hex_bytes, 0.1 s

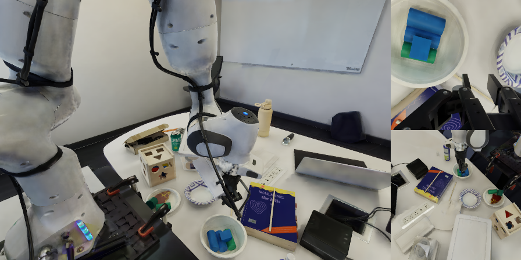R 82 508 491, -11 98 17, -43 -20 88, 29. Camera 650, -1 44 90, 100 2 0

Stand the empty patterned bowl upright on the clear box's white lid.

79E8408B575183A779AD9
